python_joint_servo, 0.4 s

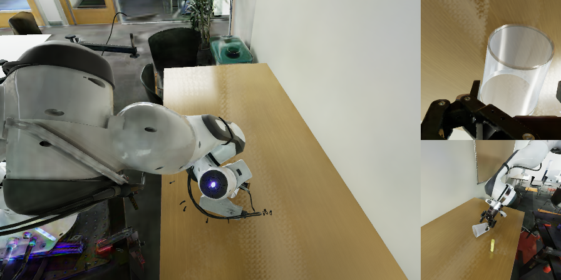R joints -52 56 46 -122 57 179 -134, 586 -2 63, 40 48 -78, -77 64 1, 88. Camera 324 -467 798, 25 67 -70, 94 -35 1
arm.servo_j([-0.902, 0.981, 0.801, -2.127, 1.000, 3.124, -2.336])
arm.gripper.move(0.088)

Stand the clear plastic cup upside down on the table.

arm.servo_j([-0.899, 1.032, 0.805, -2.099, 1.000, 3.154, -2.362])
